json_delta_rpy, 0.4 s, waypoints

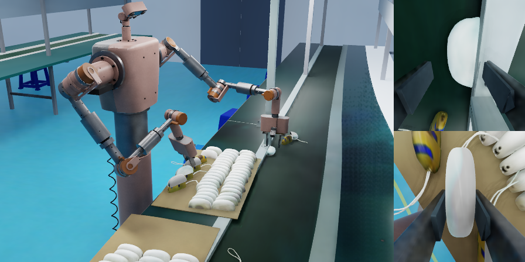R 290 35 52, 20 36 -91, 87 -49 0, 26. L 610 451 34, 0 0 -100, -100 -3 0, 58. Camera 943 -1677 883, -32 88 -34, 94 34 0

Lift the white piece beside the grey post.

{"right": {"position": {"x": 0.0, "y": -0.1, "z": 0.2}, "grip": 0.00}, "left": {"position": {"x": 2.2, "y": -0.4, "z": -15.5}, "rotation": {"roll": 0.1, "pitch": 0.5, "yaw": -0.5}}}
